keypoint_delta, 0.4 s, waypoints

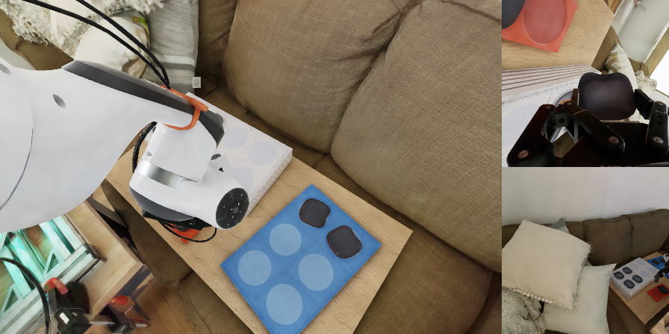R -283 544 344, -64 51 58, -62 -78 1, 75. Camera 880, -9 86 50, 99 11 0

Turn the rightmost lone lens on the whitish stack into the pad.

R459507483489457523520553478
